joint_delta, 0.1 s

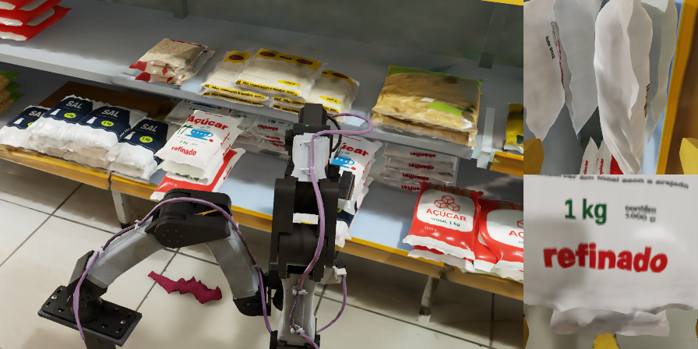R joints 15 88 76 -50 10 12, 369 -164 178, 49 -5 -87, -1 -100 5, 93. L joints -70 139 67 71 -73 91, 309 -162 74, 100 4 -1, -1 2 -100, 75. Camera -507 -369 958, 72 28 -64, 36 -93 -1

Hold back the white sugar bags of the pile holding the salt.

R494523464561495494500 L532523531490533501499
